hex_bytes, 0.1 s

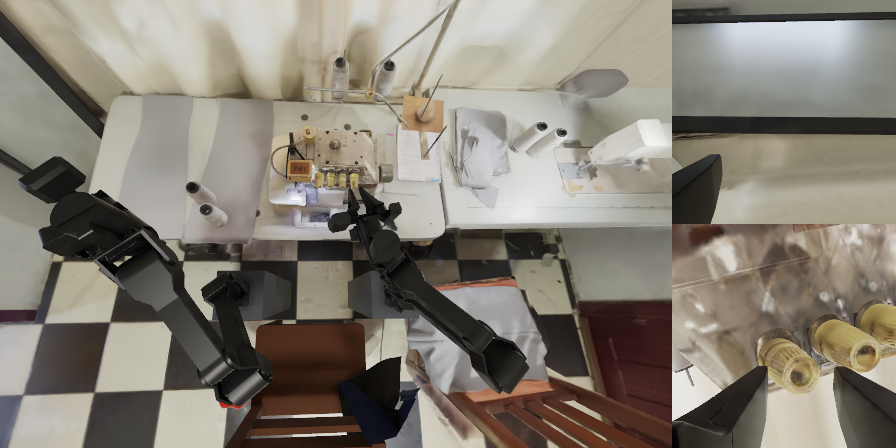R 85 640 257, -30 11 95, -93 -25 -26, 26. L -455 462 188, -83 11 54, 1 -98 21, 71. Camera 812, 5 96 26, 100 -5 0

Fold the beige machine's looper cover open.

8068027E6800800800AEB8008008008008008002D5
